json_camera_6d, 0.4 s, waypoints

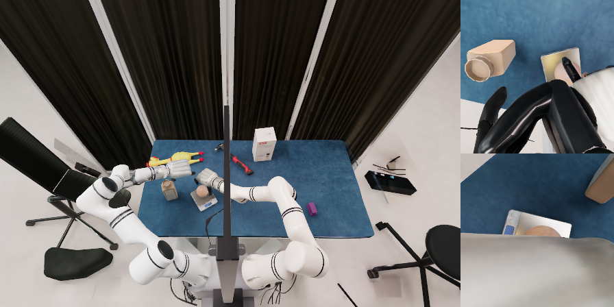R -135 181 1292, -34 79 51, -72 -57 39, 81, tips -35 80 129, -46 148 136, -39 76 79, -52 77 65, -65 78 52. L -225 113 1202, 2 62 78, 95 -26 18, 76, tips 25 78 132, 41 142 142, 35 76 81, 48 79 68, 64 75 59. Camera 1246, 1 -57 -82
{"right": {"position": [-0.135, 0.181, 1.292], "rotation": [-0.599, 0.232, -0.766, -0.724, -0.567, 0.394], "gripper": 0.081, "thumb": [-0.035, 0.080, 0.129], "index": [-0.046, 0.148, 0.136], "middle": [-0.039, 0.076, 0.079], "ring": [-0.052, 0.077, 0.065], "little": [-0.065, 0.078, 0.052]}, "left": {"position": [-0.225, 0.113, 1.202], "rotation": [-0.312, -0.738, 0.599, 0.950, -0.256, 0.179], "gripper": 0.076, "thumb": [0.025, 0.078, 0.132], "index": [0.041, 0.142, 0.142], "middle": [0.035, 0.076, 0.081], "ring": [0.048, 0.079, 0.068], "little": [0.064, 0.075, 0.059]}}

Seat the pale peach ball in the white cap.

{"right": {"position": [-0.086, 0.139, 1.256], "rotation": [-0.606, 0.234, -0.760, -0.715, -0.578, 0.392], "gripper": 0.093, "thumb": [-0.036, 0.078, 0.130], "index": [-0.045, 0.150, 0.136], "middle": [-0.039, 0.076, 0.079], "ring": [-0.052, 0.077, 0.065], "little": [-0.065, 0.078, 0.052]}, "left": {"position": [-0.224, 0.113, 1.203], "rotation": [-0.312, -0.737, 0.599, 0.950, -0.256, 0.180], "gripper": 0.084, "thumb": [0.025, 0.079, 0.132], "index": [0.042, 0.141, 0.142], "middle": [0.035, 0.076, 0.081], "ring": [0.048, 0.079, 0.068], "little": [0.064, 0.075, 0.058]}}
